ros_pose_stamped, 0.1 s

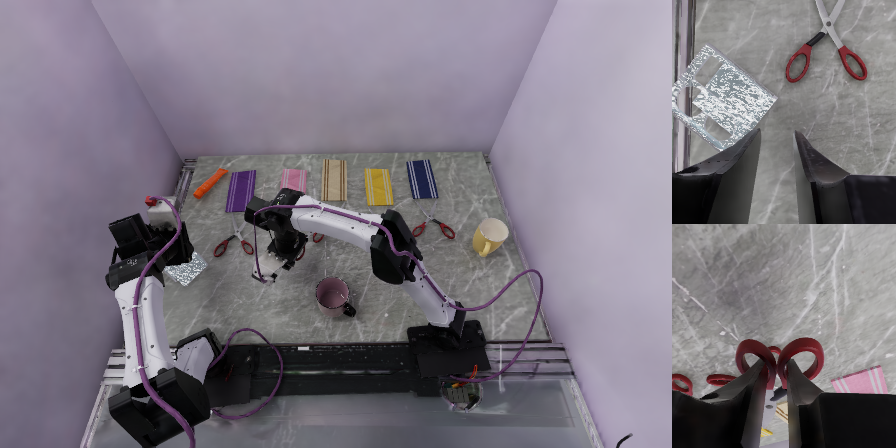R 255 78 108, 0 11 -99, 54 84 9, 15. L 254 351 184, 76 -6 -65, -7 -100 0, 27. Camera -203 -2 923, 55 -4 -84, -11 -99 -2
right_pose: {position: {x: 0.2547, y: 0.0784, z: 0.1081}, orientation: {x: -0.278, y: -0.959, z: -0.053, w: 0.015}}
right_gripper: {position: 0.0155}
left_pose: {position: {x: 0.2545, y: 0.3512, z: 0.1837}, orientation: {x: 0.907, y: -0.032, z: 0.419, w: 0.018}}
left_gripper: {position: 0.0271}

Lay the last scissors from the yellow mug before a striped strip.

right_pose: {position: {x: 0.2465, y: 0.0909, z: 0.0921}, orientation: {x: -0.181, y: -0.983, z: -0.012, w: 0.020}}
right_gripper: {position: 0.0000}
left_pose: {position: {x: 0.2545, y: 0.3510, z: 0.1838}, orientation: {x: 0.907, y: -0.033, z: 0.420, w: 0.018}}
left_gripper: {position: 0.0265}
